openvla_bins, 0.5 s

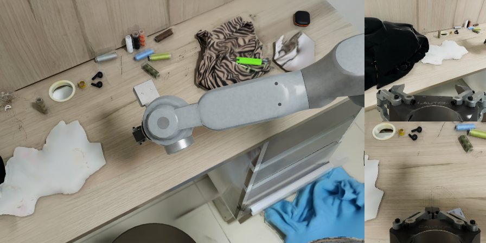R -89 27 1071, -21 10 97, 89 -39 23, 0. L -398 368 680, -6 -40 91, 100 -9 3, 101. Camera 977, 0 -50 -87

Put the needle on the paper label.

160 134 128 129 99 76 0 128 128 128 128 128 128 255
